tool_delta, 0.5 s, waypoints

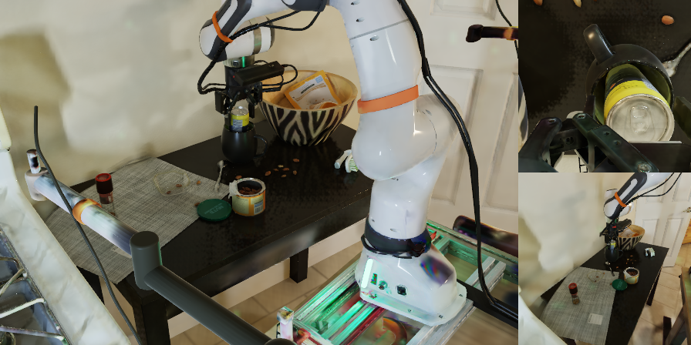R -56 714 1466, 1 100 0, -81 1 -59, 76. Camera 845, 0 52 86, 100 0 0

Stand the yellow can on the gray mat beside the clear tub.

R500500497500500500441
